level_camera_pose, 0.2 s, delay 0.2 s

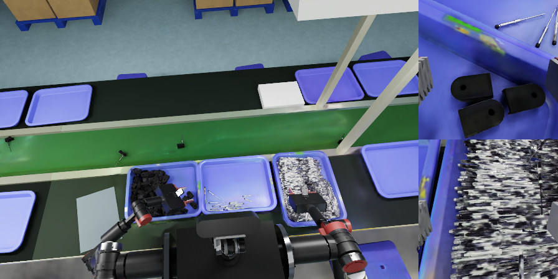R 410 1219 444, -6 64 77, 100 2 6, 70. L -148 1261 440, 65 66 38, 52 -2 -85, 70. Camera 1347, -2 85 52, 100 3 0
R603805361494564577600502506070 L463815360565566538552498415070

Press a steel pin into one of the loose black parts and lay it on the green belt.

L463817359565567536551498414070
